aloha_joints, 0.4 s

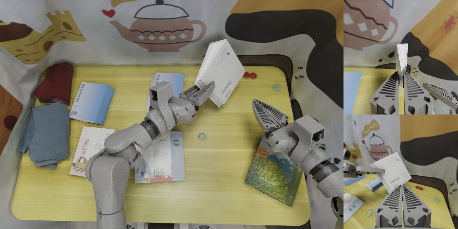R joints -94 -24 31 -132 23 -47 38, 530 -294 163, 83 40 -39, 43 -90 -3, 0. L joints 72 -24 8 -115 -1 59 -26, 590 -149 170, 67 -70 -25, -47 -66 59, 15. Camera 278 -47 780, 33 2 -94, 2 -100 -2
[1.254, -0.424, 0.143, -2.006, -0.017, 1.030, -0.454, 0.12, -1.634, -0.426, 0.539, -2.307, 0.396, -0.820, 0.665, 0.00]

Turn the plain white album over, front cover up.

[1.277, -0.442, 0.039, -1.893, -0.984, 1.016, 0.332, 0.00, -1.634, -0.426, 0.538, -2.307, 0.396, -0.820, 0.665, 0.00]
